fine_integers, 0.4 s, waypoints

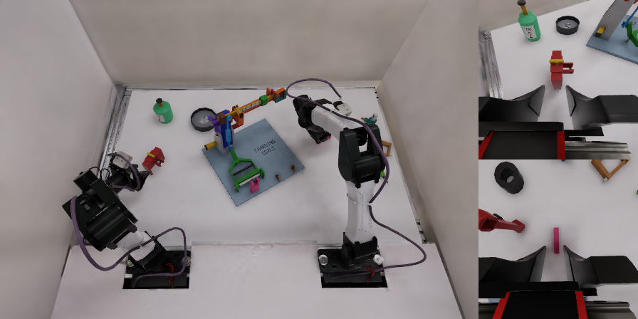R 461 -278 47, 31 -64 -70, -91 -41 -2, 38. L 306 397 68, 84 -47 -27, -49 -87 -1, 50. Camera -169 41 950, 50 1 -87, -1 -100 -1
46117,-27787,4707,21569,-14072,9279,3773,30589,39731,6810,22125,-5830,16875,5017

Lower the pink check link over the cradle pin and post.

46258,-28758,2973,21733,-13909,8868,3830,31878,39010,6008,22104,-5747,16898,4970
